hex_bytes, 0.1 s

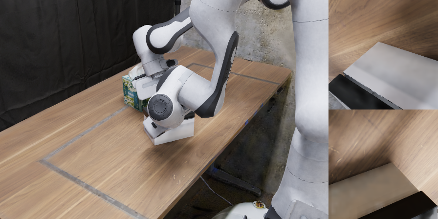R 15 599 1118, 36 84 -41, 93 -32 17, 67. L 40 599 986, 18 60 78, -79 56 -25, 0. Camera 701, 0 50 87, 100 0 0

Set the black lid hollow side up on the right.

7F68077F18008008002237FC7FA7FC800800800FFF
